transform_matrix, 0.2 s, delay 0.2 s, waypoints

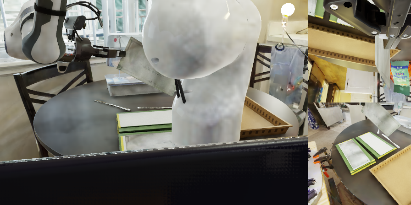R 547 111 263, 36 -91 -18, 92 38 -5, 1. Camera -407 143 433, 93 -14 -34, -15 -99 0
matrix: -0.114 0.924 0.364 0.547 0.145 0.378 -0.914 0.111 -0.983 -0.052 -0.177 0.263; gripper: 0.001

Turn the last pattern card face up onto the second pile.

matrix: -0.745 0.548 0.381 0.551 -0.187 0.377 -0.907 0.112 -0.641 -0.747 -0.178 0.270; gripper: 0.000
